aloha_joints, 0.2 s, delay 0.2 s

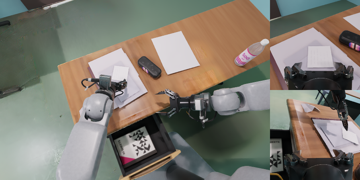R joints -29 9 -36 131 42 -21 7, 417 -130 319, 63 50 -59, 76 -55 35, 88. L joints -22 -63 68 -78 -87 32 -2, 654 -74 321, 44 -55 -71, -77 -63 1, 87. Camera 358 78 1024, 24 -24 -94, -68 -73 1
[-0.381, -1.106, 1.180, -1.364, -1.526, 0.558, -0.035, 0.99, -0.498, 0.156, -0.633, 2.295, 0.740, -0.374, 0.118, 1.00]

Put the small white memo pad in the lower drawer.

[-0.377, -1.272, 1.256, -1.179, -1.568, 0.488, -0.020, 1.00, -0.511, 0.212, -0.457, 2.309, 1.329, -0.532, 0.550, 1.00]
